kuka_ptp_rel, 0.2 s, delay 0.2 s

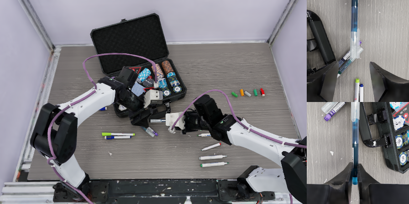R joints 37 73 35 -4 -20 -55, 250 -70 98, 34 70 -63, 88 0 47, 9. L joints -29 99 69 -42 41 49, 259 55 100, -12 -69 -72, -98 -2 19, 49. Camera -159 8 951, 50 2 -86, -1 -100 -3

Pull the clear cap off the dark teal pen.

R: PTP_REL {A1 -0.10, A2 0.00, A3 -0.03, A4 0.15, A5 0.05, A6 -0.14}
R: GRIP(0.0)
L: PTP_REL {A1 -0.62, A2 0.57, A3 -0.26, A4 1.16, A5 -0.10, A6 -0.60}
L: GRIP(49.9)
